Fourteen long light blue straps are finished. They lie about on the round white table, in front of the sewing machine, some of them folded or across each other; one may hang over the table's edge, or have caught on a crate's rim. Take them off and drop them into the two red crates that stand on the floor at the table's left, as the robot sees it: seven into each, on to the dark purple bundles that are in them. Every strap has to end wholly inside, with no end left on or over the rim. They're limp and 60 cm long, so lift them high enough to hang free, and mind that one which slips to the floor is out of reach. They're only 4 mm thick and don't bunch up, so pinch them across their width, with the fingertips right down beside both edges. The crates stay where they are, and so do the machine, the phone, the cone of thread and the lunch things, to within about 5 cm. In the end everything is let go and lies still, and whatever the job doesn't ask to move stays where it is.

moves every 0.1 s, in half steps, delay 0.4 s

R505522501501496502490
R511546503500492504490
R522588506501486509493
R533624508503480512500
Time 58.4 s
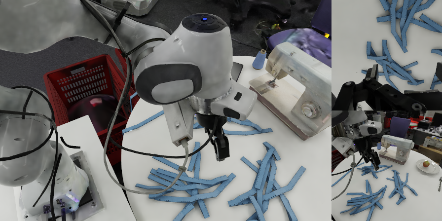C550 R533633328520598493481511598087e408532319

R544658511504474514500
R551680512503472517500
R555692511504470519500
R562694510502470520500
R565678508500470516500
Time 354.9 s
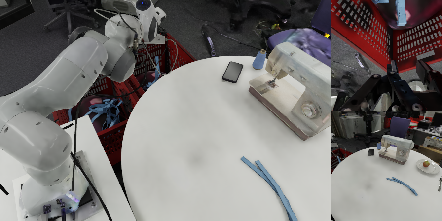C550 R486693543512584552401509509040e449613400

R495504503500496496500
hold
R503500498
R505498497
R503500498
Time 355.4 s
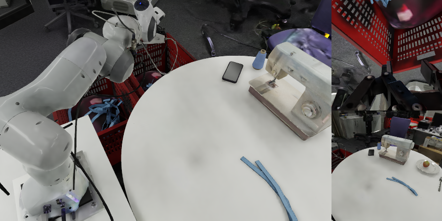C550 R485694545514584552401512507049e448615401

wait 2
R512498477498500501500
R523496456497500502500
R541492416494498501500
R553486378489496502500
R567478338486494504500
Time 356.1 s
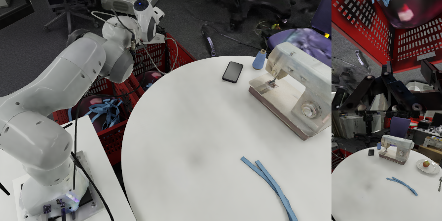C550 R485694545515584553401514506049e449614400

R570472308481494504500
R566470289480492505500
R554472280479492508500
R545470281481490507500
R542470285483490507500
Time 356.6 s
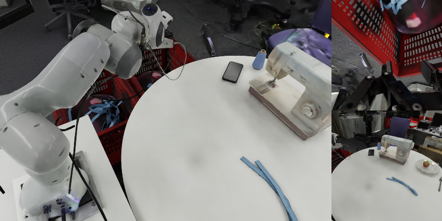C550 R498694532515584552401514506049e458603394

R540468288483492507500
R542468292485492506500
R543468298485492506500
R543468301485492506500
R545470304485494506500
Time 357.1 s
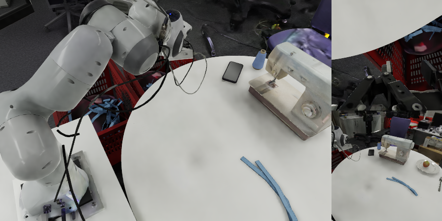C550 R518691498513589543401514500049e472582376

R546470306483494507500
R545470309482494506500
R547468312484492505500
R547468317485492506500
R548468318485492506500
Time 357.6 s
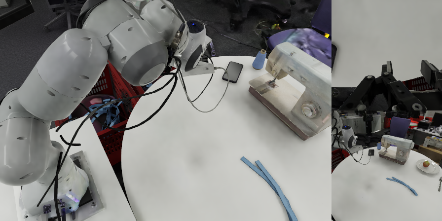C550 R535688463510593537401512496049e478570355

R550470322485494506500
R551470326485494506500
R550472329487494505500
R552472332487494505500
R559474335488494507500
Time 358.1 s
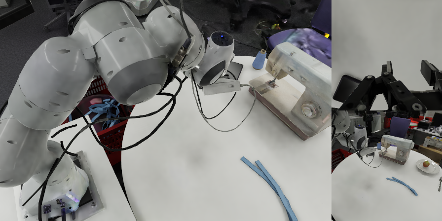C550 R552685428507596528401510491049e479563337

R564478337488494507500
R569484338490494506500
R572490342490494506500
R574498345490494506500
R578506349491494505500
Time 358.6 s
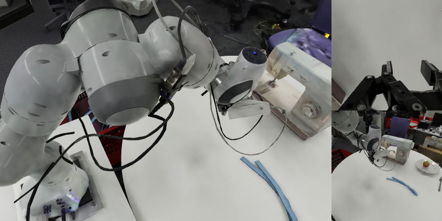C550 R567683393505598519401508487049e479561325

R582518352492494507500
R587526351492494507500
R589538352491494505500
R594544352491492505500
R587550365493494504500
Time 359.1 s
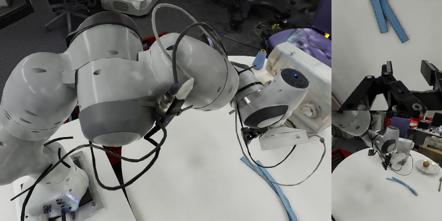C550 R582682359503599510402505483049e480564317

R582554380493494504500
R569550408495496503500
R560544428497496502500
R545532457
R534522475498496501500
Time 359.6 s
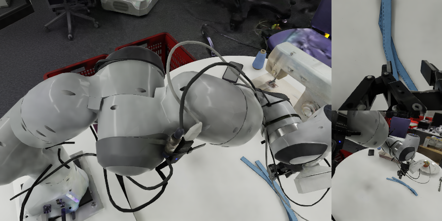C550 R597688328501600503402502479049e487576312

R522510494
R514502504
R508498509
R505496509
R502498508
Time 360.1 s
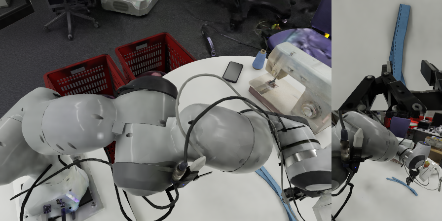C550 R606695314500600501403501478049e492589309

R501498506
R500500504
hold
hold
hold
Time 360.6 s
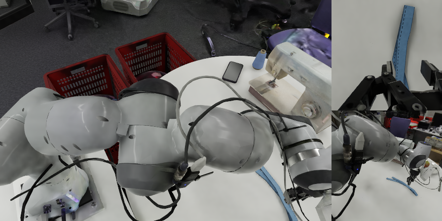C550 R607695314500600500403500477049e493592310

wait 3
R501514495500510500500
R504528486500518500500
R505552481500524500500
R508570482502528499500
R508570490502524499500
R511564498502516496500
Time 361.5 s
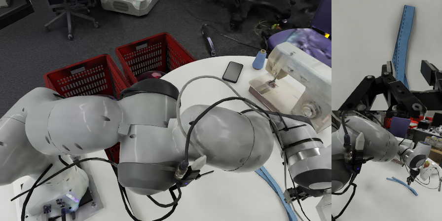C550 R607696314500600500403500477049e494593311

R512548505502512496500
R513534506501508495500
R513518506501508495500
R512510505501508495500
R512506505501508495500
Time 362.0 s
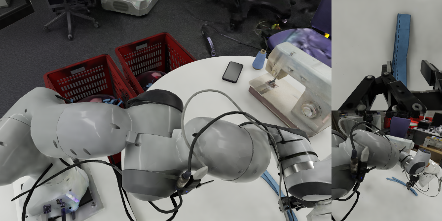C550 R606707310497600499401497487049e495599310

R511504503501506495500
R510502506502506496500
R510502506502506496500
R508502505502506496500
R508504505501506497500
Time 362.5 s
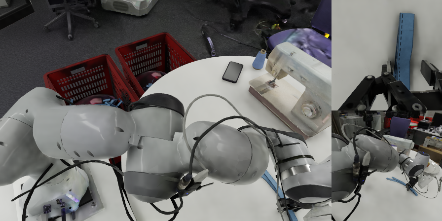C550 R606710310498600499401498488049e495602311

R506504503501506497500
R505502504
R504502502
hold
hold
hold
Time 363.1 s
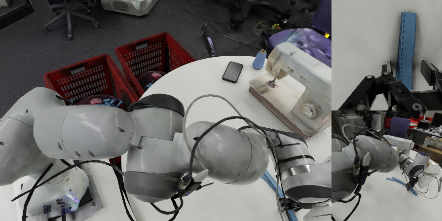C550 R607711310499600500401499490049e496603311

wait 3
R500498500
R500498500500500500460
R500498500500500500460
R498500501500498500460
R498500501500498500463
R498500501500498500471
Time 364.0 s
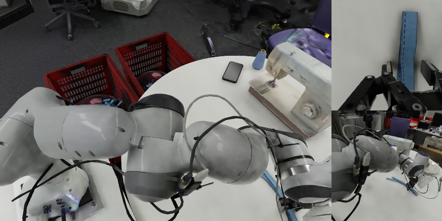C550 R608711311500600500400500491048e496603311

R497500499500500500480
R497500499500500500480
R497500499500500500480
hold
hold
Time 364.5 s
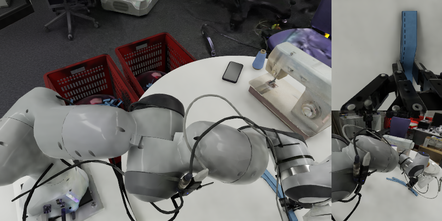C550 R608711311500600500400500491020e496603311

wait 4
R497488499
R497476499
R496450500
R494422501
R490384506
R483358510
R469326518
R459308529500500507490
R450298541500500507490
R443296550501500506490
